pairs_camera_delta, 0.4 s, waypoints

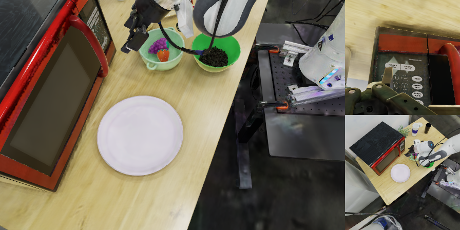R -129 -210 640, -60 37 71, 0 89 -46, 87. Camera 637, 0 -45 -89

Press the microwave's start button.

position x=+13 y=-2 z=-3 rotation rx=-0.4 ry=+0.5 rz=+0.2 grip=+1
